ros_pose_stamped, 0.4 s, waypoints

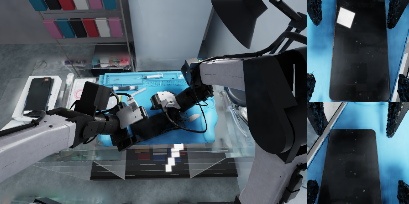R 286 -23 33, -26 74 -62, 94 34 0, 87. L 256 50 37, 21 -60 -77, -94 -34 1, 89. Camera 53 -8 572, 49 0 -87, -2 -100 -1
right_pose: {position: {x: 0.2858, y: -0.0232, z: 0.0329}, orientation: {x: -0.519, y: -0.736, z: -0.250, w: 0.356}}
right_gripper: {position: 0.0868}
left_pose: {position: {x: 0.2562, y: 0.0503, z: 0.0372}, orientation: {x: 0.772, y: -0.538, z: 0.272, w: 0.199}}
left_gripper: {position: 0.0889}

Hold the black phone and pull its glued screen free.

right_pose: {position: {x: 0.2808, y: -0.0229, z: 0.0317}, orientation: {x: -0.523, y: -0.733, z: -0.243, w: 0.360}}
right_gripper: {position: 0.0858}
left_pose: {position: {x: 0.2548, y: 0.0520, z: 0.0365}, orientation: {x: 0.773, y: -0.539, z: 0.272, w: 0.198}}
left_gripper: {position: 0.0884}
